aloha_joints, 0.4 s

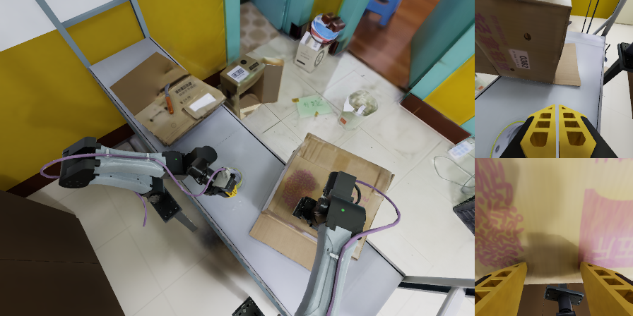R joints 25 101 101 -80 1 9, 324 -155 218, 17 5 -98, 28 -96 0, 70. L joints -29 60 23 0 32 21, 213 86 129, 34 -79 -51, -91 -41 1, 0. Camera 63 -106 914, 29 33 -90, 75 -66 0
[-0.502, 1.050, 0.395, 0.003, 0.553, 0.367, 0.00, 0.432, 1.761, 1.771, -1.404, 0.023, 0.150, 0.75]

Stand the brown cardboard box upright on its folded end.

[-0.502, 1.050, 0.395, 0.003, 0.553, 0.367, 0.00, 0.453, 1.675, 1.602, -1.437, 0.029, 0.171, 0.76]
